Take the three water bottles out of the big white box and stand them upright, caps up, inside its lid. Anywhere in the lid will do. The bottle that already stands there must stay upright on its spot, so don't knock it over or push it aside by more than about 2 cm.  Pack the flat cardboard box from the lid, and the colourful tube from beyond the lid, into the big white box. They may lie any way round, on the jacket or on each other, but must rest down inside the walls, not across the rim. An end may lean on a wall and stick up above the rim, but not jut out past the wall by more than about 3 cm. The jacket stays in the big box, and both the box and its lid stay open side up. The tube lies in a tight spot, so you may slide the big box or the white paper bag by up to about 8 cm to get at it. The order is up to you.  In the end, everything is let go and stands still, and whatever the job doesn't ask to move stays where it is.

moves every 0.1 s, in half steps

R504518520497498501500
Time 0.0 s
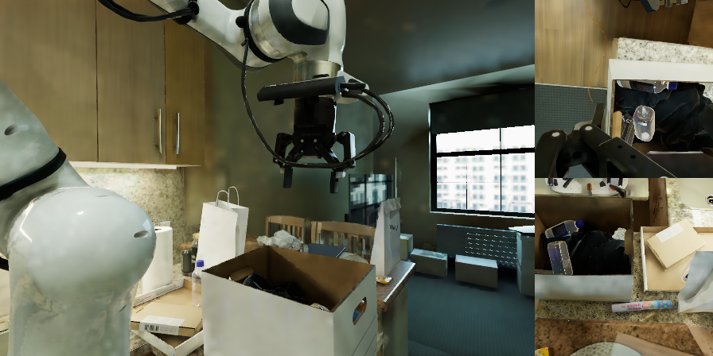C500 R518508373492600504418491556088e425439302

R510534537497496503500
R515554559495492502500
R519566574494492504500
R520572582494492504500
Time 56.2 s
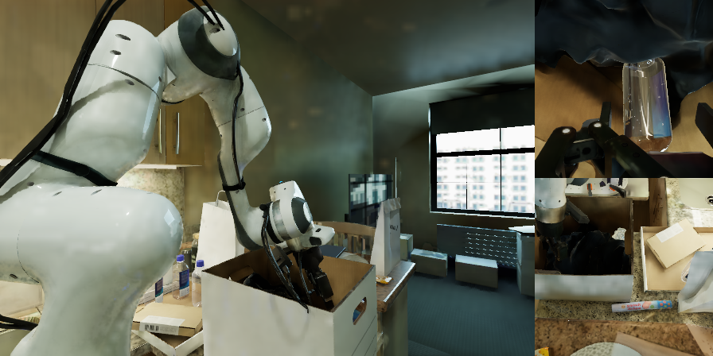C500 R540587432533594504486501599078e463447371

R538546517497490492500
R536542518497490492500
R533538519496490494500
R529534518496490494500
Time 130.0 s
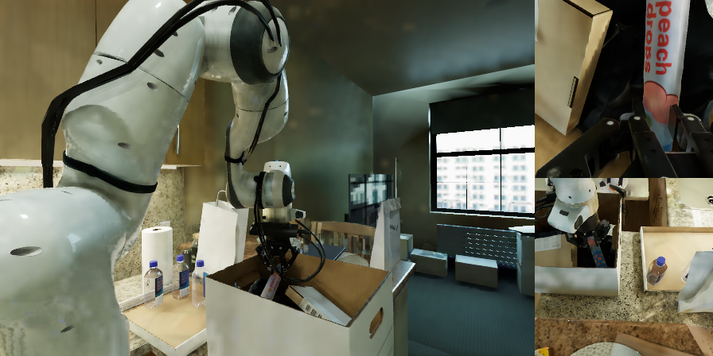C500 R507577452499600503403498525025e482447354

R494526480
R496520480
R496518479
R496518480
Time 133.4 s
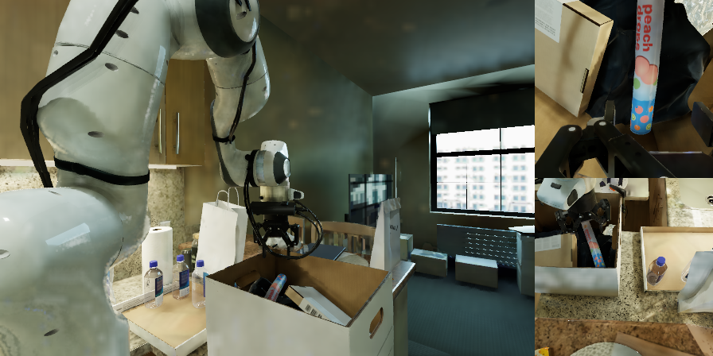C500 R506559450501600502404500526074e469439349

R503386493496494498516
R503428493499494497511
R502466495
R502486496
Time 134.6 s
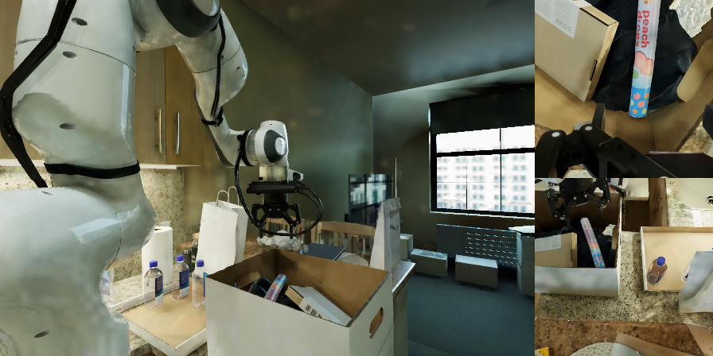C500 R506547449502600502403501523088e457436348

hold
hold
hold
hold
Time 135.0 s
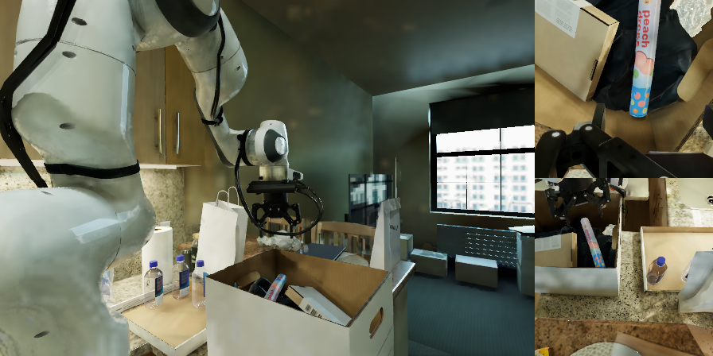C500 R506547449502600502403501524088e457436348

hold
hold
hold
hold
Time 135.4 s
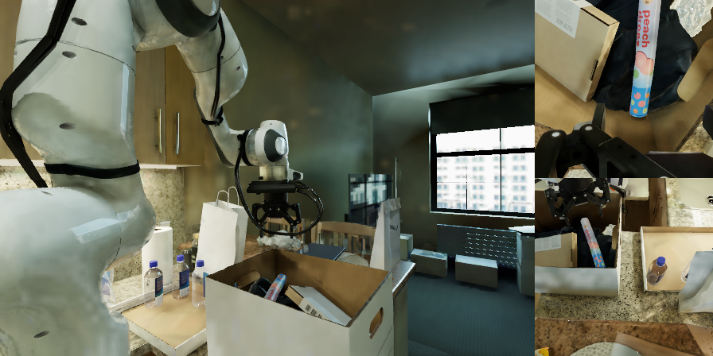C500 R507547449502600502403501524088e457436348

hold
hold
hold
hold
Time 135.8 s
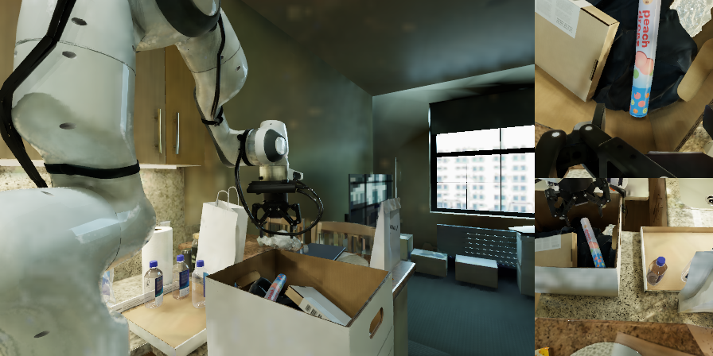C500 R507547449502600502403501524088e457436348

done
